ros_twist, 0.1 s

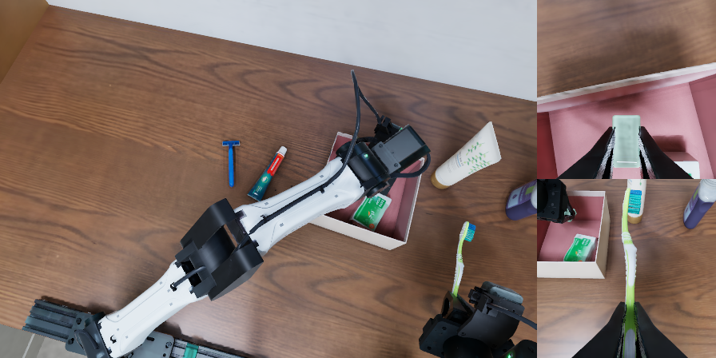R 215 -289 181, 75 -7 -66, -10 -100 -1, 8. L 466 -156 64, 49 -18 -85, -29 -96 4, 20. Camera 141 -9 760, 33 8 -94, 24 -97 0

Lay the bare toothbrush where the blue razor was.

right_twist: {linear: {x: 0.000, y: 0.000, z: 0.000}, angular: {x: 0.00, y: 0.00, z: 0.00}}
right_gripper: {position: 0.002}
left_twist: {linear: {x: -0.009, y: 0.007, z: -0.047}, angular: {x: 0.05, y: 0.06, z: -0.02}}
left_gripper: {position: 0.014}
